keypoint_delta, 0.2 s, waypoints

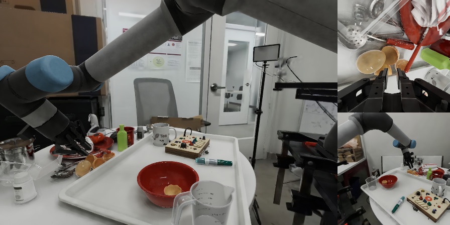R -282 223 517, 40 79 46, 9 -53 84, 17. Camera 307, 0 18 98, 100 -1 0

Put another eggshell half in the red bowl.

R469510503513488513495483520
